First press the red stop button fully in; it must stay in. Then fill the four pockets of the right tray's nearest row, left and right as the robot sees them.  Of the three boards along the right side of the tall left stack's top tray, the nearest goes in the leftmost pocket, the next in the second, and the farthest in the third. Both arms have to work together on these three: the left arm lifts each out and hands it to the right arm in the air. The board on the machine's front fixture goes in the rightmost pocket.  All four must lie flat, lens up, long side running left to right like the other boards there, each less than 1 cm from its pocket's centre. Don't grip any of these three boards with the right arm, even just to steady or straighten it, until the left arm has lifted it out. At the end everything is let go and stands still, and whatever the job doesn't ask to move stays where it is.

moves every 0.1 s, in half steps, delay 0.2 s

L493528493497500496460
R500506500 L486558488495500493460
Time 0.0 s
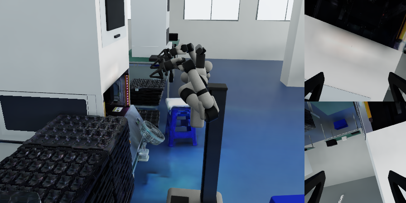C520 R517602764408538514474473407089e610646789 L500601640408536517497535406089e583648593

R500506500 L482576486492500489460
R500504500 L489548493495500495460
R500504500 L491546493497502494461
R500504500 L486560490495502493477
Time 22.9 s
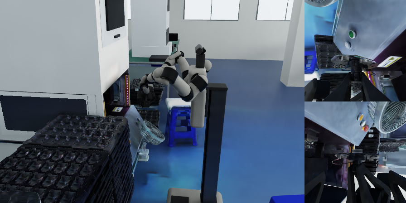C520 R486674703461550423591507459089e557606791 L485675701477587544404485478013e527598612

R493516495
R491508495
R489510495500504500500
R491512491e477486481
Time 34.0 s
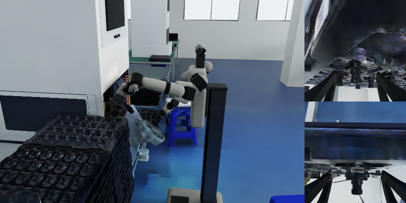C520 R503744784425566505496503400069e601652793 L445647572448581474545500411055e550617589

R504512501
R506510501
hold
hold
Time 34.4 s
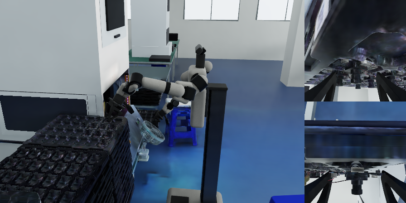C520 R503744783425566505495502400069e601652793 L445647572448581474545500411055e550617589

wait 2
R500502502500500498514 L500500500498500500460
R500502502500500500510 L500498500498500500460
R500500500500500500508 L500502500500500500460
L500500502500500500479
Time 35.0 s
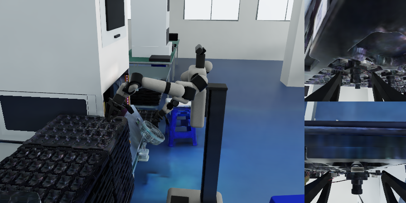C520 R503745784425566505495503400077e601652793 L445647572448581474545500411022e550617589

L500500502500500500488
L500500500500500500488
L500500500500500500488
R502480500 L500476502
R502460500 L502450502
R496448499 L516442524498510502490
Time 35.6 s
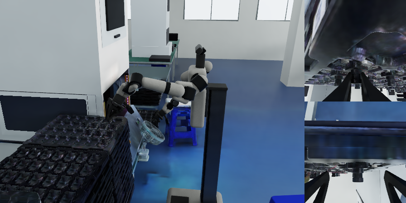C520 R503744784425566505495502400077e600649795 L445647572448581474545500411013e550617589

R501456496502496498500 L527448547498520502490
R505474495 L526474541502518500490
R500474484502492498512 L530494538500518500490
R494470471500488498512 L538500551500522500490
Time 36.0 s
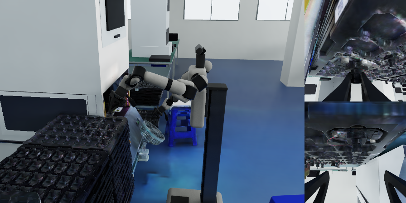C520 R502734783425566504498503400079e593636800 L449638579445581479536500407013e552617589

R488460461500484498508 L544502566500528500490
R481466482500490502500 L528504538500516500490
R486470474500488500500 L526506539500516500490
R489472463498484498500 L532510552500522500490
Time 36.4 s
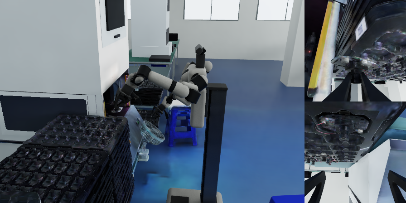C520 R500728778425566498506503400088e588629801 L455637588443581486523500403013e556621587

R487466451498480498500 L540510569500530498490
R482460456500480500500 L536514568500528498490
R480458456500480500500 L532516570498528500490
R480460456500480498500 L530518568498528500490
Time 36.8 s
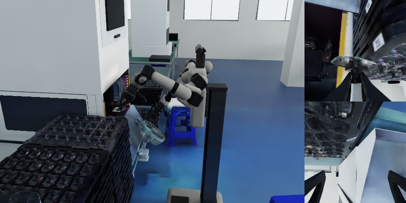C520 R499723769427568488518502402088e585624802 L461639601441581496505499400013e560624587

R482460456500480498500 L527522565498528498490
R483460454500480500500 L524524565496528499490
R484462456500482500500 L522524570496528499490
R486462456498482500500 L520524568496528499490
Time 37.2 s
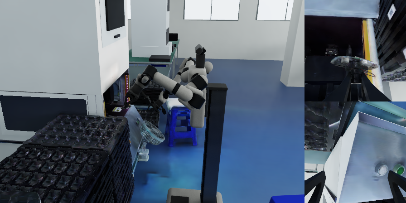C520 R495716760430568478531502405088e583621802 L466644615442581507485497401013e561626586

R486462456498480500500 L516524568496526499490
R488462455498480500500 L516524568496526501490
R487462453498482502500 L516526570496528501490
R493466451496482501500 L516528570494528499490
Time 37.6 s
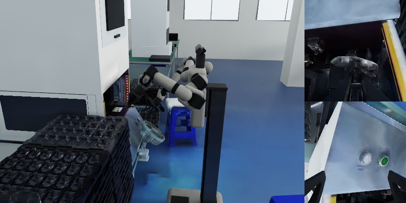C520 R493709753433568470543502410088e582620802 L469648626444581514469496405013e561626586

R493464452496480501500 L516526570494528499490
R501474451494482499500 L516526570494528499490
R501474451494482501500 L518528570496528499490
R503476451496480501500 L518530570496528499490
